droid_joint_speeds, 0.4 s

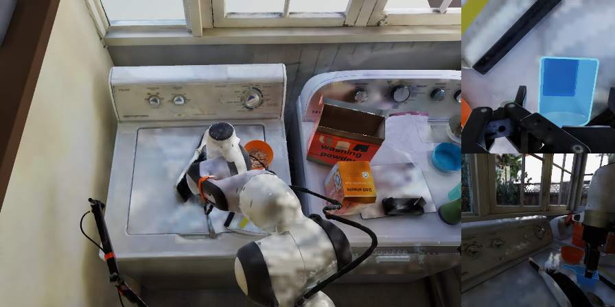R joints 17 21 14 -117 -6 138 0, 509 313 60, -1 2 -100, -57 82 2, 83. Camera 16 155 1239, 46 11 -88, 24 -97 0

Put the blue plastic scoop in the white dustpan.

[-0.01, 0.01, 0.00, 0.00, 0.02, 0.01, -0.02, 0.02]
